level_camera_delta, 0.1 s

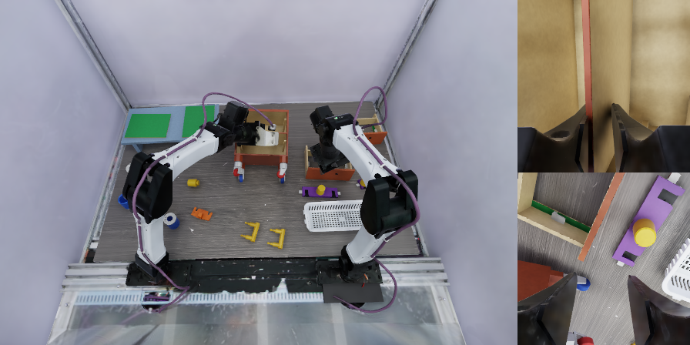R 204 791 493, 24 95 22, 36 12 -92, 45. L -24 779 618, 59 65 48, -4 61 -79, 19. Camera 929, -1 86 51, 100 1 0

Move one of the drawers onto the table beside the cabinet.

R513507501492514504501 L497465528520495497481
